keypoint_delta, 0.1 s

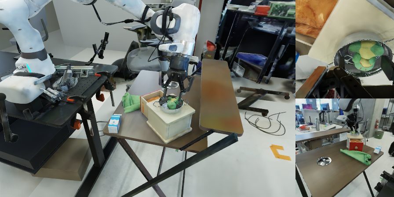R 98 419 606, -18 91 -39, 91 0 -41, 60. Camera 574, 0 58 82, 100 0 0

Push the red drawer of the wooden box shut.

R500499499496501502504501498
